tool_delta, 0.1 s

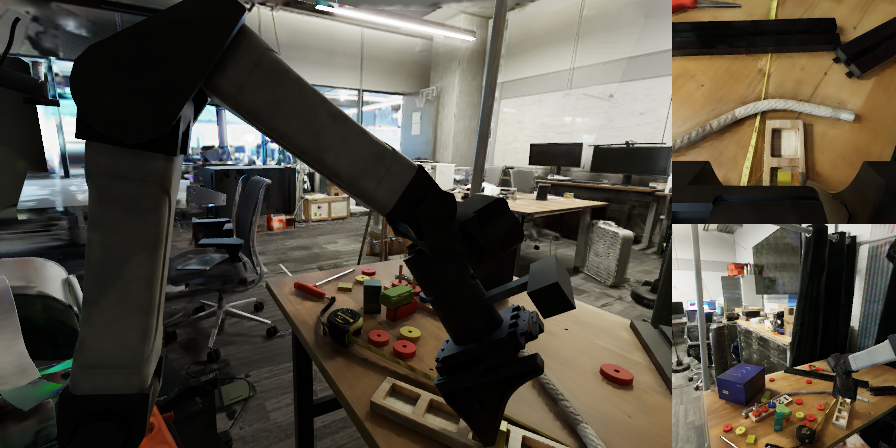R 169 284 307, 51 79 -33, -53 -1 -85, 51. Camera 316, 0 22 98, 100 -1 0

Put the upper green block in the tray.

R514498483504505504501
